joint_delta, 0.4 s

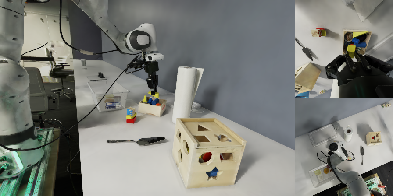R joints 25 9 -18 -118 -7 132 57, 601 52 127, 12 -12 -99, 71 70 0, 28. Camera 210 -636 350, 43 85 -31, 90 -44 5

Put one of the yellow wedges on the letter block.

R512355498319326572644472
